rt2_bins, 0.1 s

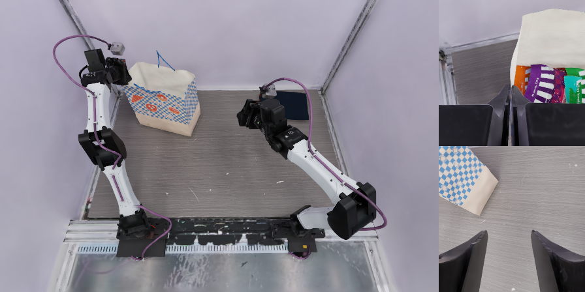R 369 -103 278, 86 34 -37, 21 -91 -34, 51. L 599 396 261, 84 -19 -51, -22 -97 -1, 3. Camera -165 -12 972, 50 1 -87, 0 -100 -2

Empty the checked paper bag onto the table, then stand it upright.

0 127 130 132 124 128 129 110 120 126 129 128 130 133 255
